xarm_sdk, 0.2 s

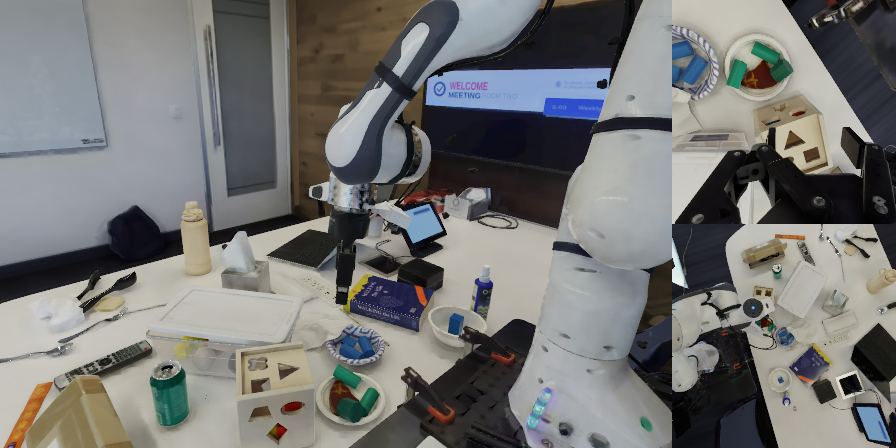R 360 117 289, -8 15 -99, -71 69 16, 67. Camera -98 565 661, 69 -64 -34, -67 -74 2
arm.set_servo_cartesian([359.5, 117.5, 289.1, 170.7, 3.3, -134.5])
arm.set_gripper_position(648)

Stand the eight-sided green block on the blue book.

arm.set_servo_cartesian([366.3, 118.1, 240.1, 167.8, 2.8, -122.1])
arm.set_gripper_position(644)
